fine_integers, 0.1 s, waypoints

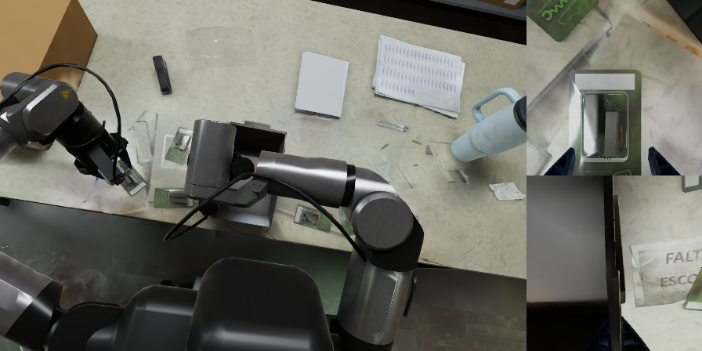R 374 76 116, 30 1 -95, 0 100 1, 3. L 324 334 35, -23 -29 -93, -79 62 0, 47. Camera 144 16 846, 28 -6 -96, 15 -98 11
37353,7643,11568,-29,28396,136,284,32435,33375,3542,12196,-25153,2345,4744

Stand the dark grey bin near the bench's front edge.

37340,7483,9470,-32,28403,67,0,32389,33360,3480,12150,-25156,2287,4697
